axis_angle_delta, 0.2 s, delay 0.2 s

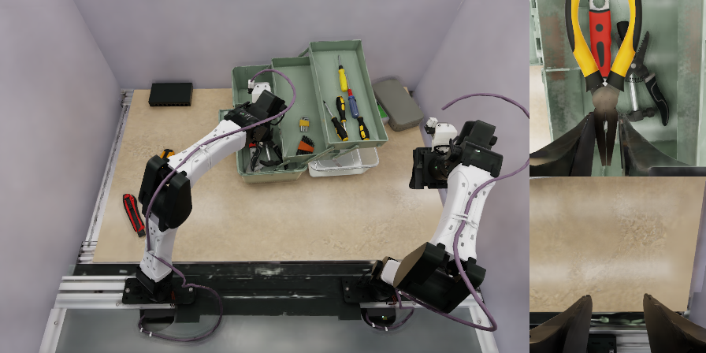R 236 -409 216, 48 0 -88, 0 -100 0, 46. L 437 33 167, 70 4 -71, 4 -100 -2, 23. Camera -161 15 972, 48 -1 -88, -1 -100 0

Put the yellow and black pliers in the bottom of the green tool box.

right position: 0.0 0.0 0.0; gripper: 4.7
left position: 0.4 -1.3 2.5; rotation: -0.05 -0.92 0.40 4.3; gripper: 0.0
